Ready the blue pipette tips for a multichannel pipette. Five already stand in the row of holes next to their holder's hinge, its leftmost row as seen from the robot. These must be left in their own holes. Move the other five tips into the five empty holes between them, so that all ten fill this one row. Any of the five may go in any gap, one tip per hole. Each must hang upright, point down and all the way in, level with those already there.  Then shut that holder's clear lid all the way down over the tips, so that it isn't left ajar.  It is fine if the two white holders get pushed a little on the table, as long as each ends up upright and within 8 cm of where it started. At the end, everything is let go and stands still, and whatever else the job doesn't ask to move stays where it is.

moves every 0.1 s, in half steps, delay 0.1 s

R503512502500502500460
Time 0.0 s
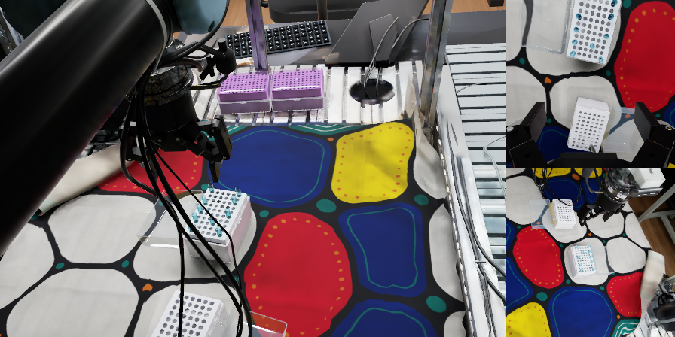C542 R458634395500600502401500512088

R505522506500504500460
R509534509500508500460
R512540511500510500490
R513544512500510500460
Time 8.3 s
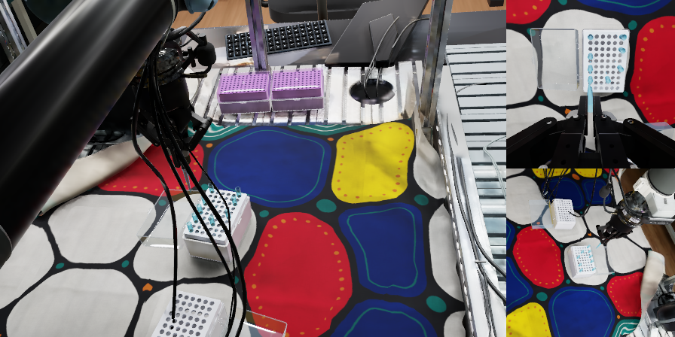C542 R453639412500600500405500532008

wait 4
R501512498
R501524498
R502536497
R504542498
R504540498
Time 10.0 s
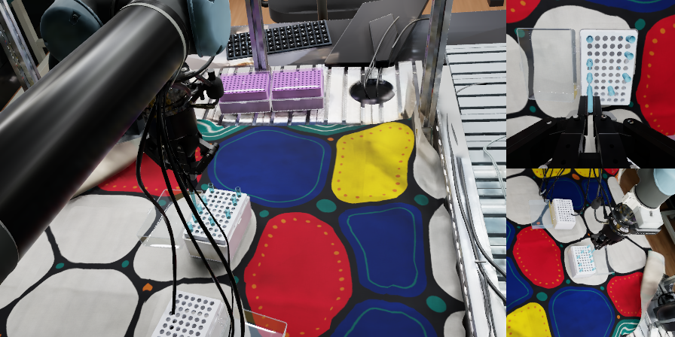C542 R454653412500600500405500532008

R498548499
R498550499
R498538499
R498538499
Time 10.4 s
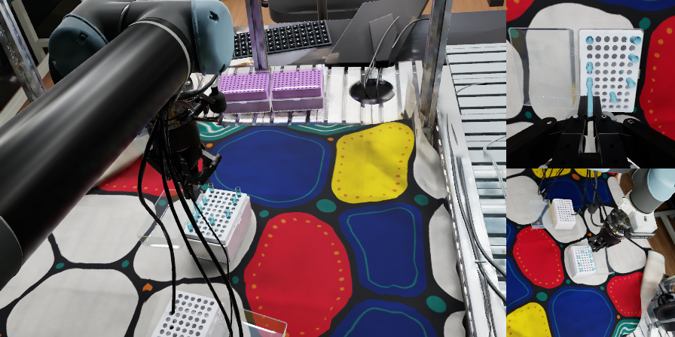C542 R454658412500600500405500532008

R498540499
R498536499
R500534500
R500524500500500500514
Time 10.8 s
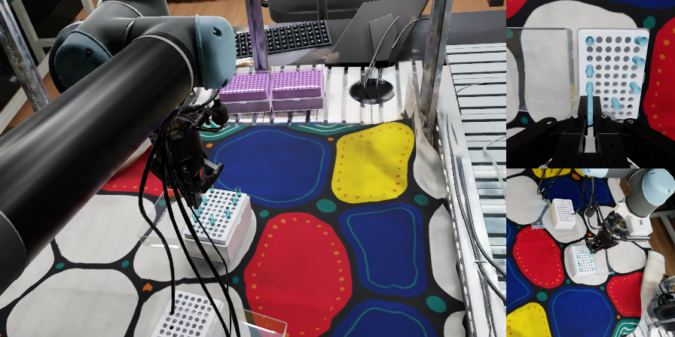C542 R454663411500600500405500532008

R500518500500500500512
R500504500500500500512
R500492500500500500512
R514478498500500500507
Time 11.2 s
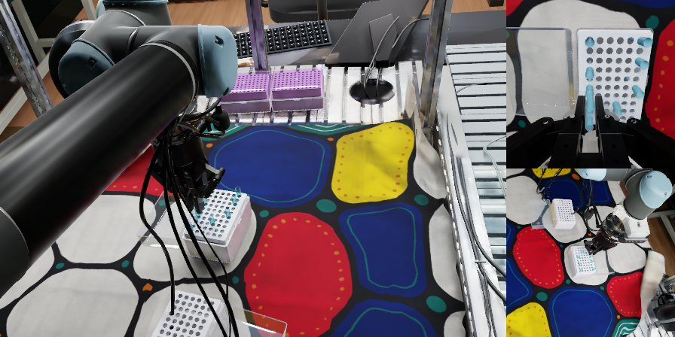C542 R454664412500600500405500532021

R528464495
R549452493
R567444492
R574444489500502500500
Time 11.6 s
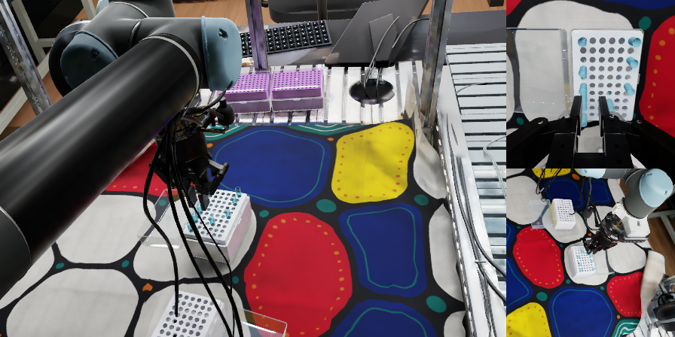C542 R457661411500600500405500532020

R576446490
R557458492
R538470495
R522482496
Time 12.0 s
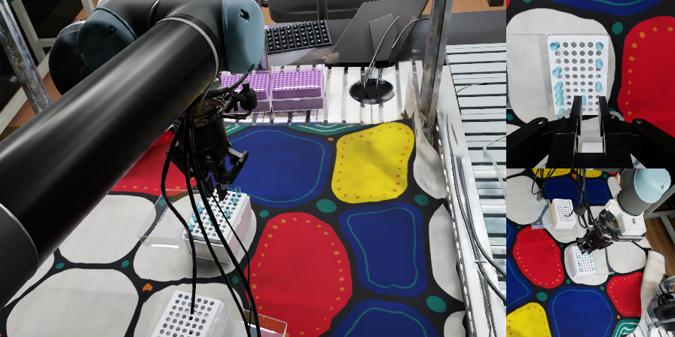C542 R465655410500600499406500533020

R511488498
R506492499
hold
hold
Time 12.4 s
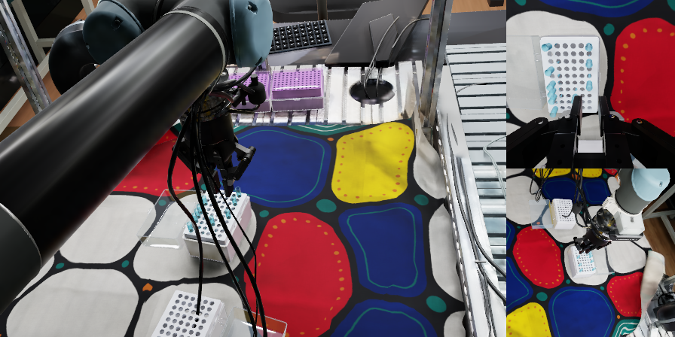C542 R467654409500600499406500533020

R494502501
R494504501
R494504501
R496504502
R497504500
hold
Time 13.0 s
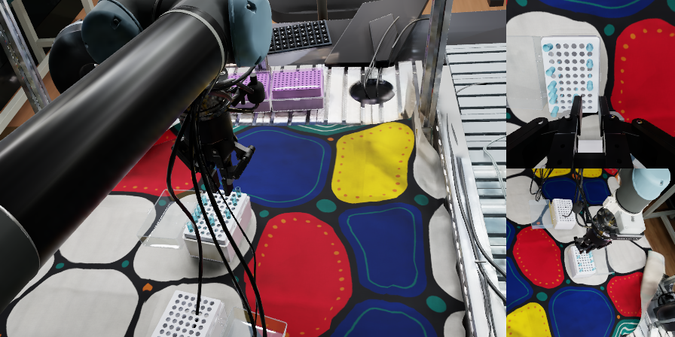C542 R467654410500600500406500533020

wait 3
R501514498
R501526498
R501536498
R501542498
R502536501
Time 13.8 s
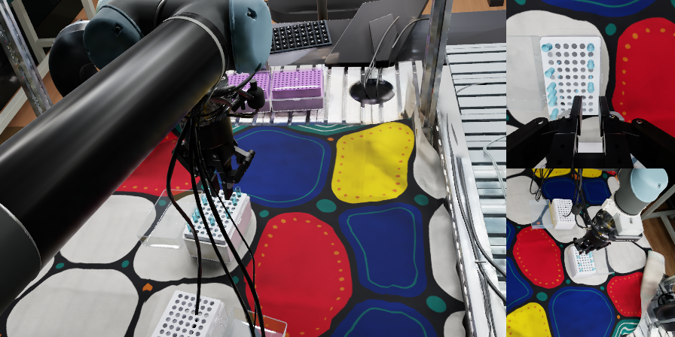C542 R466657410500600500406500533020

R502538501
R502540501
R502542501
R501542498
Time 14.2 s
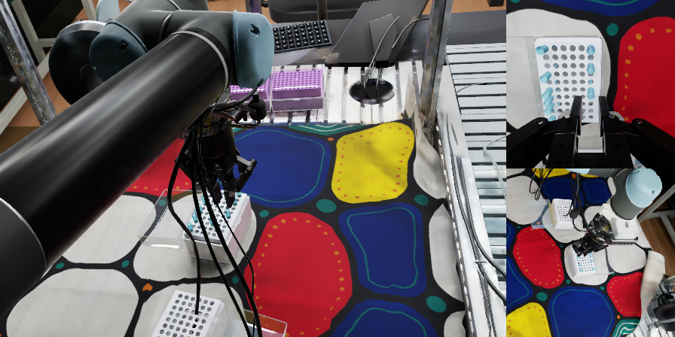C542 R467662410500600500406500533020

R501540498
R501532498
R500524500
R502514501
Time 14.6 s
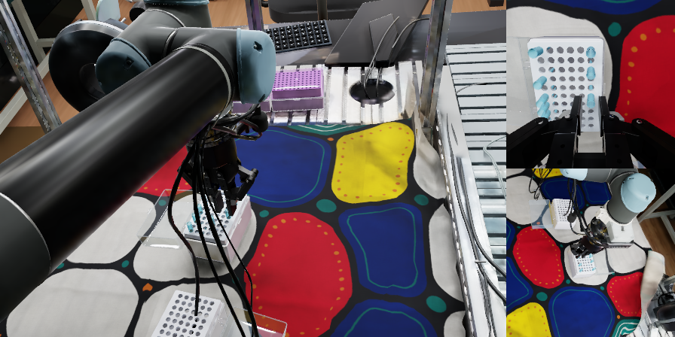C542 R466666410500600500406500533020

R502508501
R502504501500500500480
R501502498500500500480
R501500498500500500480
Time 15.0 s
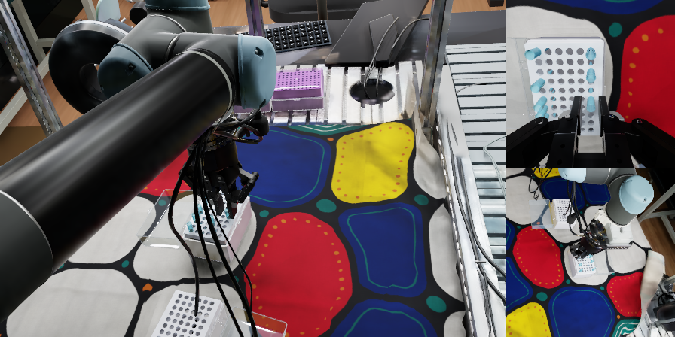C542 R466667410500600500406500533020

hold
R500498500500500500491
R500498500500500500492
R500498500500500500492
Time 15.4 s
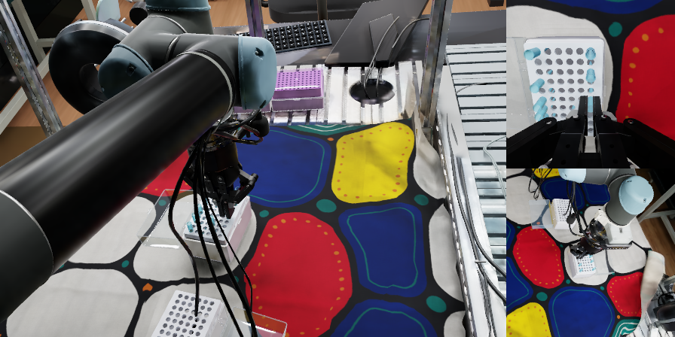C542 R466667409500600499406500533008

R500498500500500500492
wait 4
R502484501
R502472501
R502444501
R500422500
R500406500
R500398500
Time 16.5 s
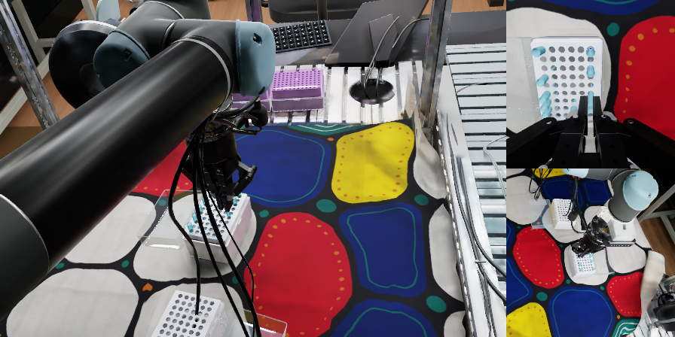C542 R467660410500600499406500533008

R489406512
R479416526
R463424545
R448432559
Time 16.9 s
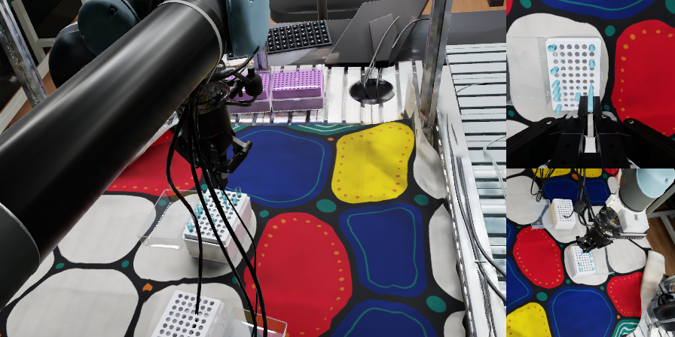C542 R465648411500600500406500533008

R443440565
R442446567
R457462550
R468476534
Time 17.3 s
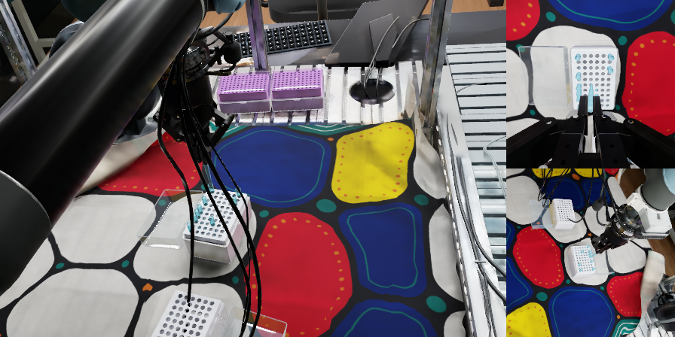C542 R459641419500600500406500533008

R482488519
R490496510
R495502504
R498504503
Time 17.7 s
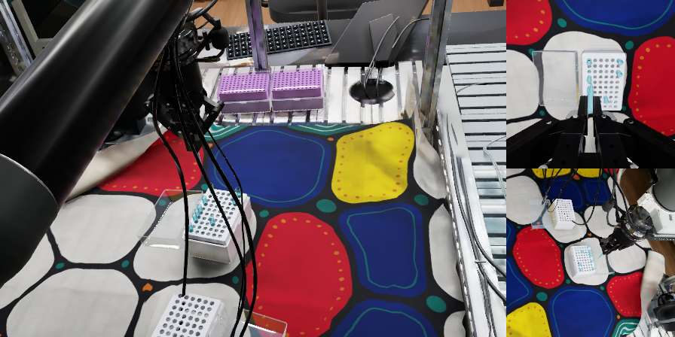C542 R457639421500600500406500533008

R499504502
hold
hold
hold
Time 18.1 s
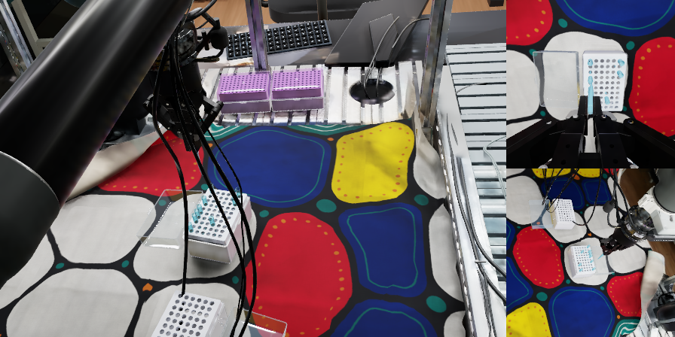C542 R457640422500600499406500533008

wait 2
R498512499
R498524499
R497536498
R496542499
R496538499
R497538500
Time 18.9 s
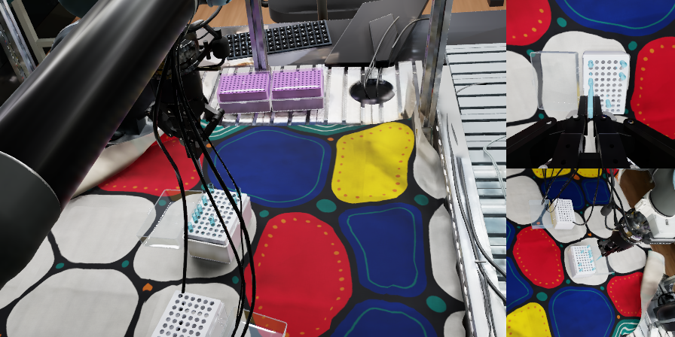C542 R457644421500600499406500533008

R498540499
R498542499
R501540498
R501542498
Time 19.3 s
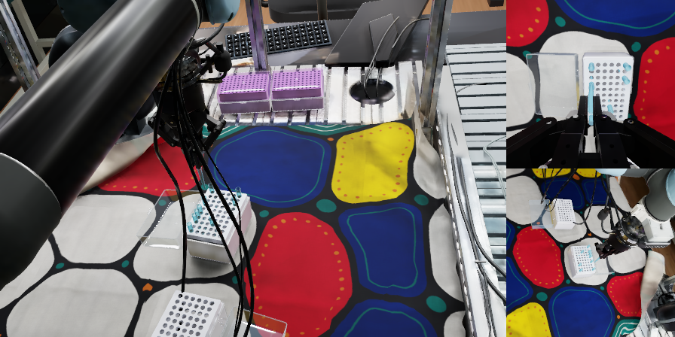C542 R456649421500600499406500533008

R501542498
R501542498
R501544498
R501546498
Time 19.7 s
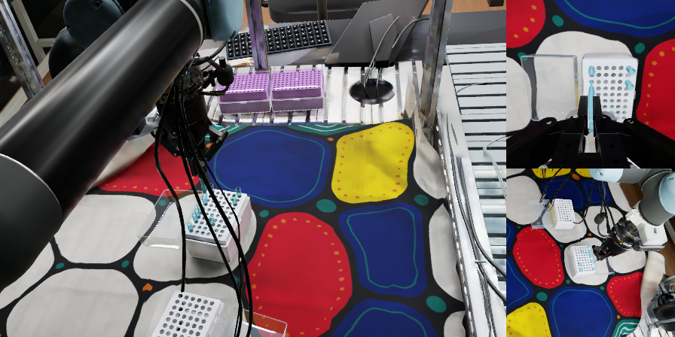C542 R456655421500600499406500533008

R501548498
R501538498
R503540500
R503540500
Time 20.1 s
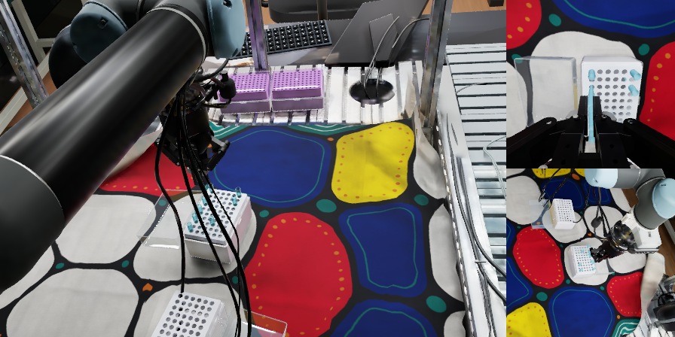C542 R456660421500600500406500533008

R503536500
R503532500
R503524500500500500514
R501518498500500500512
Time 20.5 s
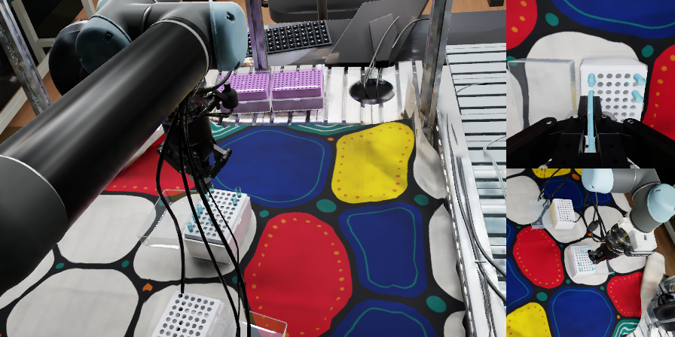C542 R456664421500600500406500533008

R501504498500500500512
R501494498500500500512
R517478500500500500507
R532464501
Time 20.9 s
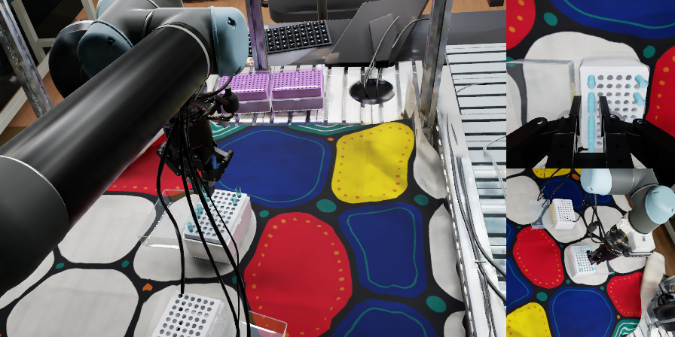C542 R456664421500600499406500533020

R556450504
R574442504
R581442504
R584446503
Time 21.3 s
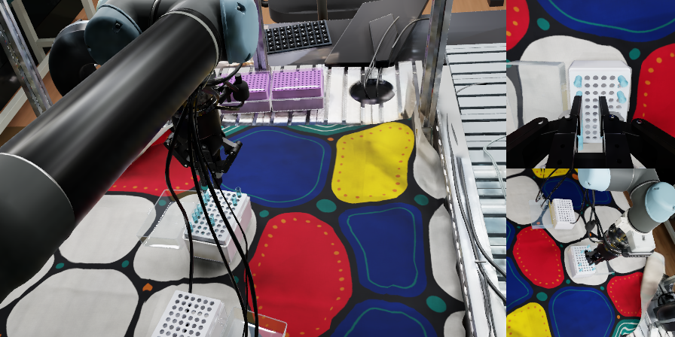C542 R463658421500600500406500533020

R562460503
R543472501
R524484500
R512492501
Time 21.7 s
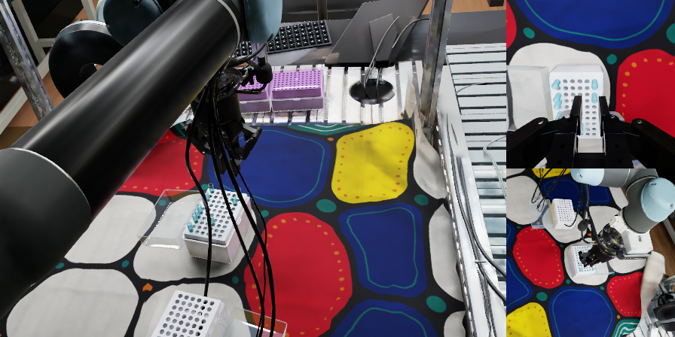C542 R470654422500600500406500533020

R507496500
R504498501
hold
hold
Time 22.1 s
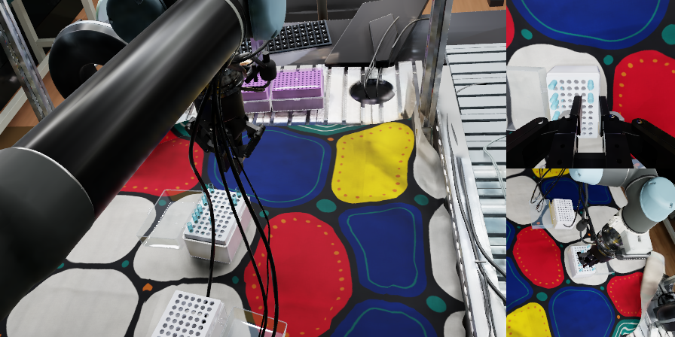C542 R471653422500600500406500533020

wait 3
R497512500
R497524500
R497536500
R498546499
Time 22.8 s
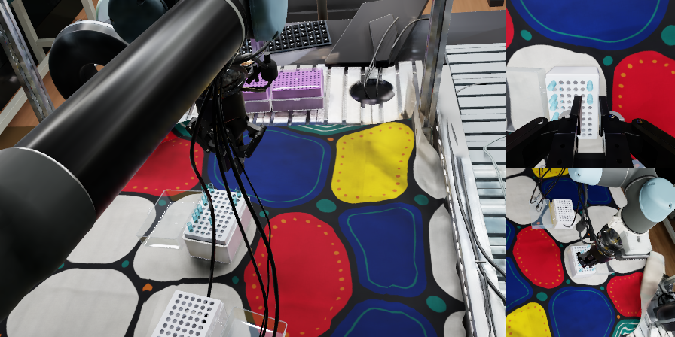C542 R471655422500600500406500533020

R498542499
R498544499
R497546500
R497546500
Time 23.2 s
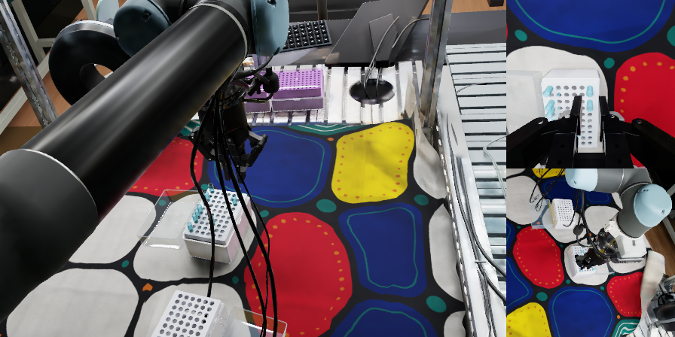C542 R471660422500600500406500533020

R497546500
R498544499
R498534499
R498526499
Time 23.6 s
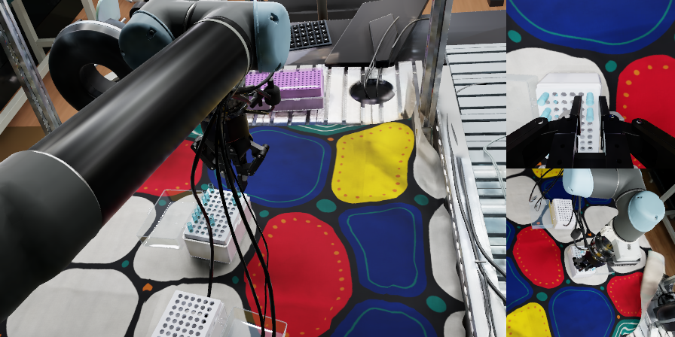C542 R471665422500600500406500533020

R498516499
R498510499
R498506499500500500480
R498504499500500500480
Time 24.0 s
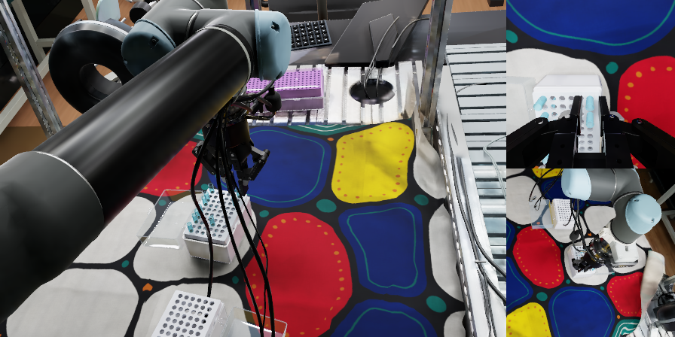C542 R471667422500600500406500533020

R498504499500500500480
hold
R497500500500500500491
R498500499500500500492
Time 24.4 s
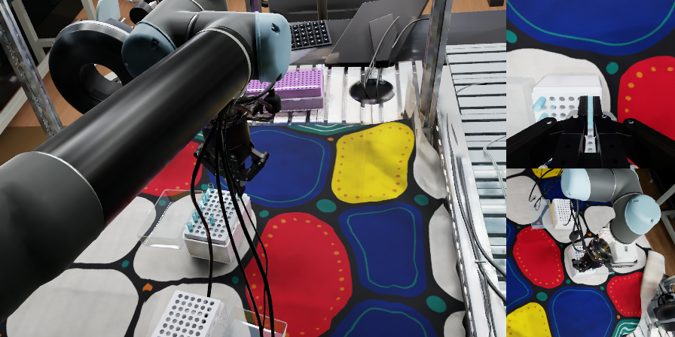C542 R471667422500600500406500533008

R498500499500500500492
R498500499500500500492
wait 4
R498484499
R498470499
R498442499
R502416501
R502398501
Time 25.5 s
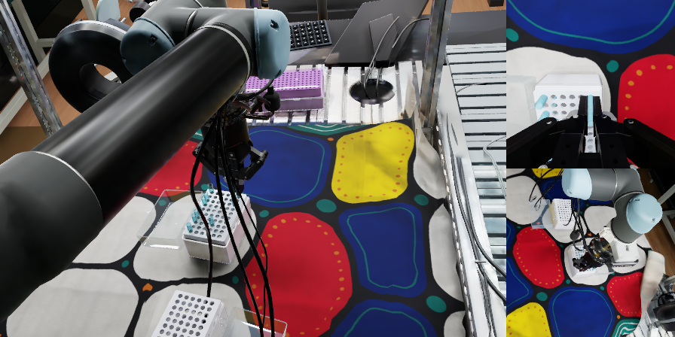C542 R471664422500600499406500533008

R502390501
R486400502
R472410505
R450420508
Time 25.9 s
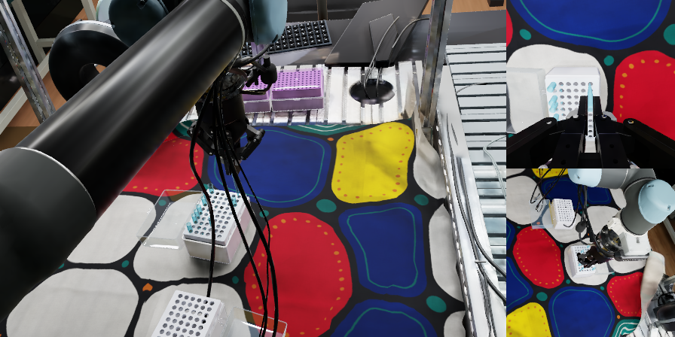C542 R470652422500600499406500533008

R433428508
R426434511
R424440510
R443454508
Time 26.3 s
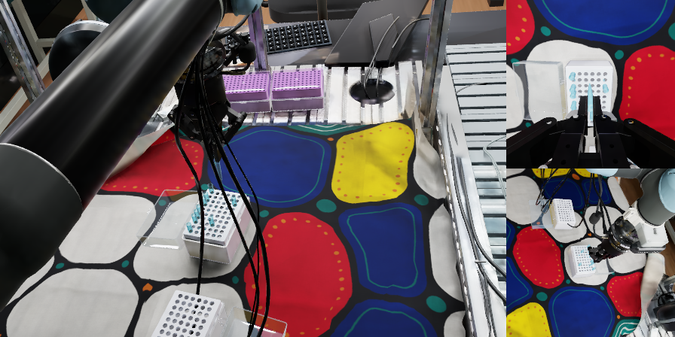C542 R462645423500600499406500533008

R462468505
R479478502
R490486500
R496490499
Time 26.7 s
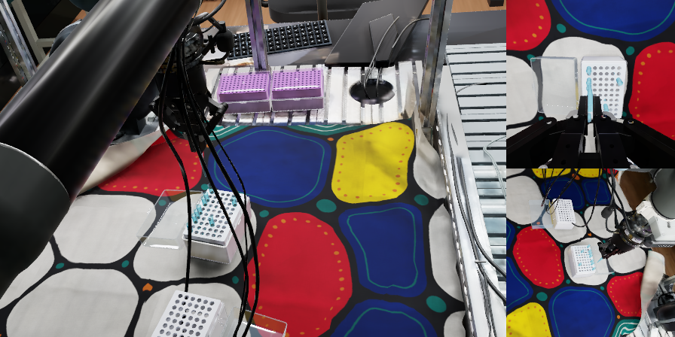C542 R458642424500600500406500533008

R497492500
R500494500
R500494500
hold
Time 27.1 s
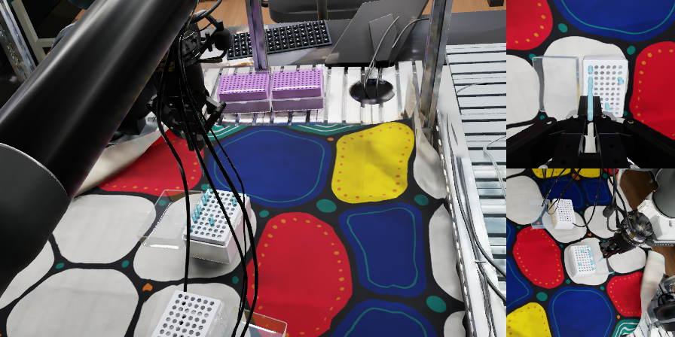C542 R458641424500600500406500533008

hold
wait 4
R500514500
R500526500
R499538502
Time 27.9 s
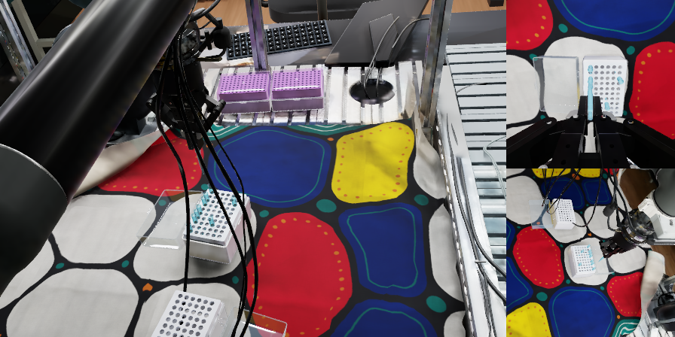C542 R458641424500600500406500533008

R499542502
R499546502
R497548500
R498550499
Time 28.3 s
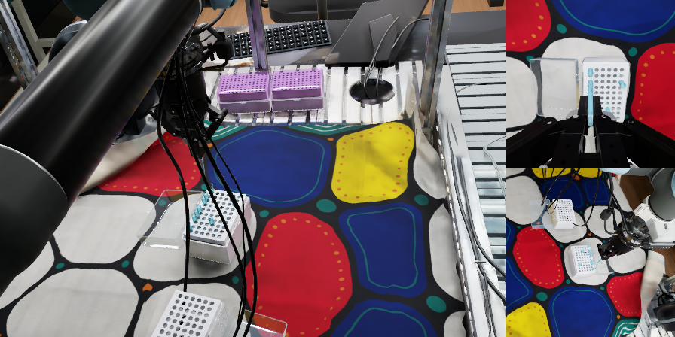C542 R458646424500600500406500533008

R498548499
R498548499
R498548499
R498546499
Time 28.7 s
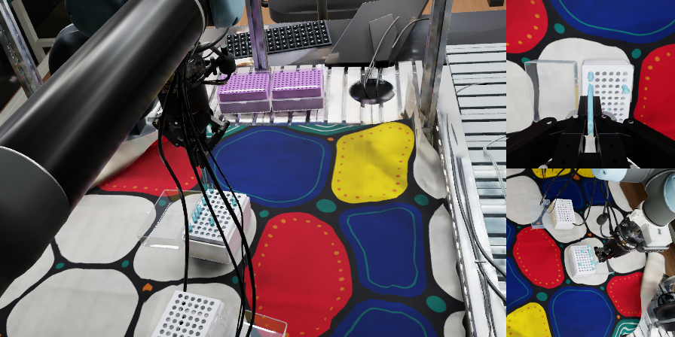C542 R457652424500600500406500533008

R500548500
R500550500
R500552500
R498542499
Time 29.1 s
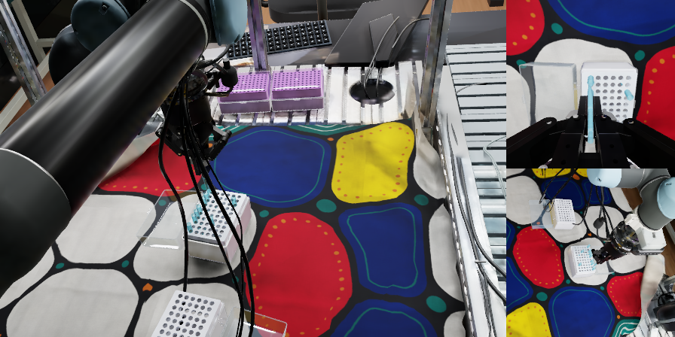C542 R457657424500600500406500533008

R500544497
R500544497
R498542499
R500538500
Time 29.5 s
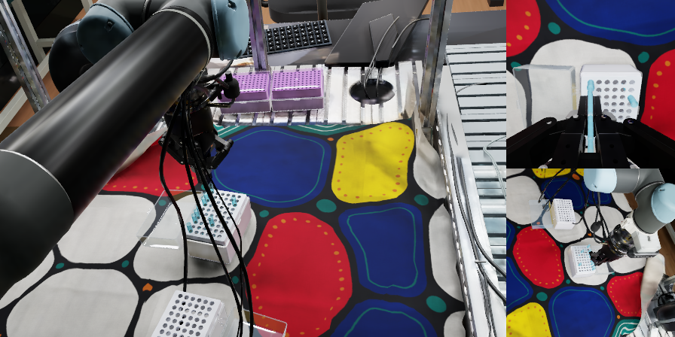C542 R457661424500600500406500533008

R500530500499500502514
R500522500499500502512
R500508500499500502512
R498498499499500502512
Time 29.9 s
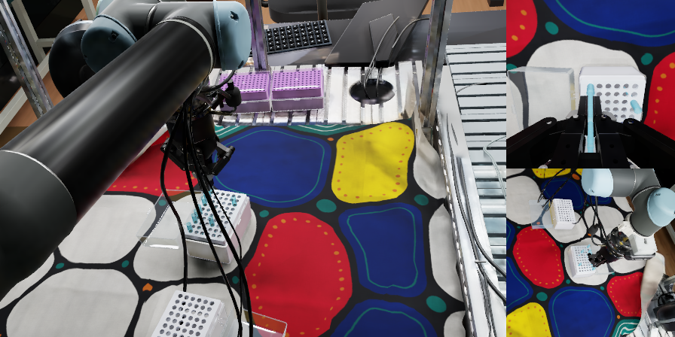C542 R457664424500600500406500533013

R511482491500500500507
R524468483
R544456473
R559448466
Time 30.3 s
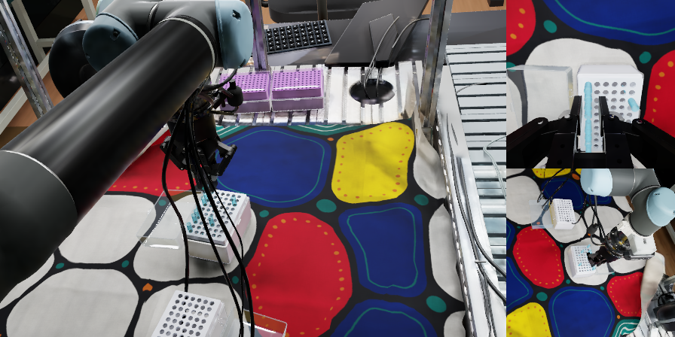C542 R459662423500600500406500533020

R567448462
R567450462
R551462470
R534474480
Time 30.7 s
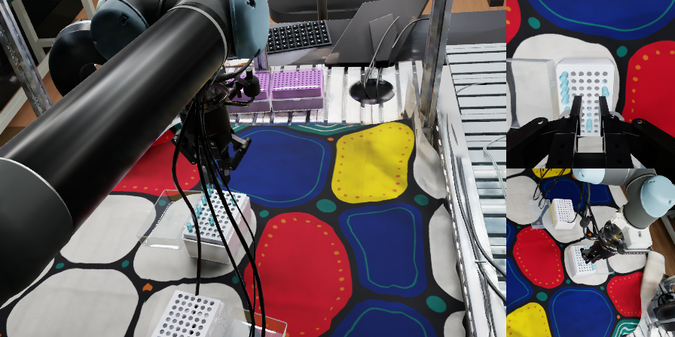C542 R467656418500600500406500533020

R518486488
R509492494
R504496498
hold
